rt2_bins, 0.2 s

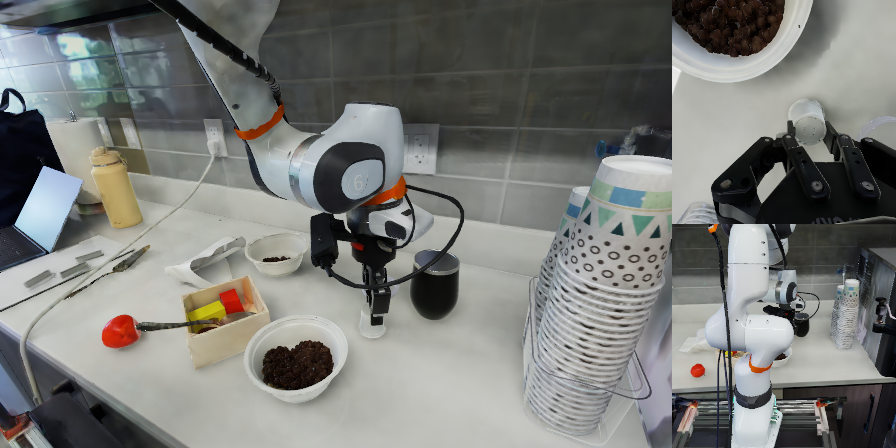R 480 -119 43, 0 -1 -100, 81 59 -1, 34. Camera 59 -323 425, 76 50 -41, 53 -85 -4

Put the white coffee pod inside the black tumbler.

0 128 128 128 128 128 128 254
